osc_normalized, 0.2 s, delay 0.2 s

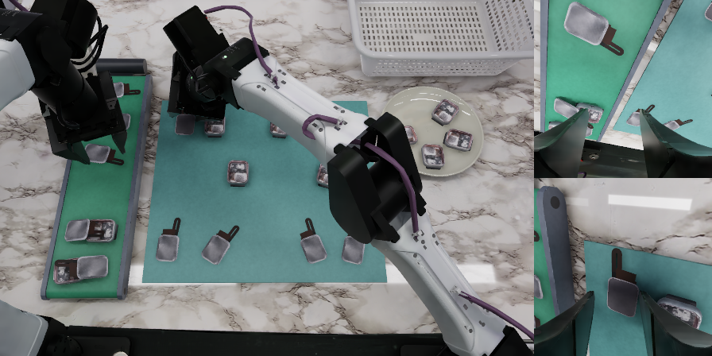R 432 155 29, 40 43 -81, 11 -90 -42, 45. L 305 259 119, 14 6 -99, 36 -93 0, 52. Camera 7 3 704, 40 0 -92, 2 -100 1

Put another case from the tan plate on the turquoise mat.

[0.003, -0.001, 0.089, 0.019, -0.016, -0.002, -0.02, 0.000, 0.000, 0.000, 0.000, 0.000, 0.000, -0.17]
